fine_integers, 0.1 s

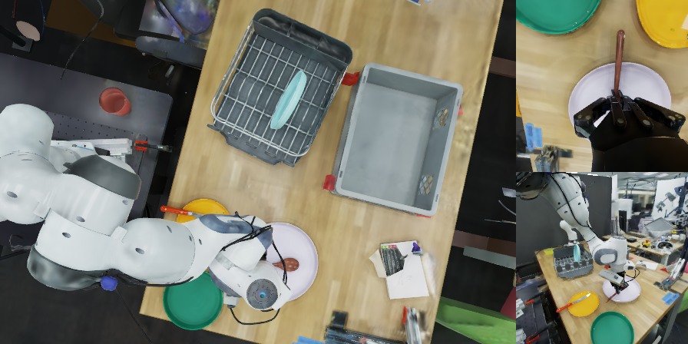R 586 -144 22, 0 1 -100, -21 98 0, 10. Camera 523 59 1207, -1 6 -100, 97 24 0
58642,-14385,2186,-3362,31226,78,981

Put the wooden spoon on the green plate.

58274,-14654,4685,-3356,31267,35,23
